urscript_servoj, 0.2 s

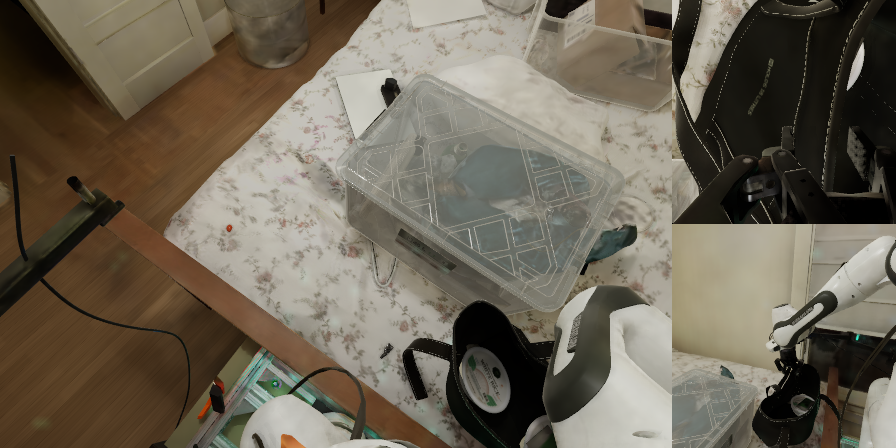R joints -5 -12 -33 -142 -23 127 -112, 322 -306 277, -15 -14 -98, -99 0 15, 45. Camera 84 53 965, 35 24 -91, 57 -82 0
servoj([-0.0897, -0.2061, -0.5708, -2.4730, -0.4032, 2.2120, -1.9509])
rq_move(126)

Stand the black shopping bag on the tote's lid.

servoj([-0.0907, -0.2126, -0.5693, -2.4742, -0.4112, 2.2076, -1.9491])
rq_move(128)
